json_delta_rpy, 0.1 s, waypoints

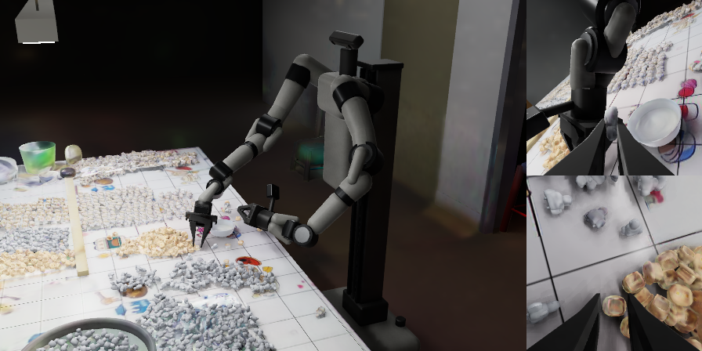R 568 156 20, 31 57 -76, 94 -31 15, 22. L 427 171 122, 47 -88 2, -74 -41 -53, 8. Camera 887 1715 825, -31 -89 -34, -95 33 0

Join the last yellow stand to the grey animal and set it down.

{"right": {"position": {"x": -0.3, "y": 0.3, "z": -0.2}, "grip": 0.25}, "left": {"position": {"x": 1.2, "y": -4.5, "z": 1.2}, "rotation": {"roll": -2.2, "pitch": 0.7, "yaw": 1.2}, "grip": 0.00}}
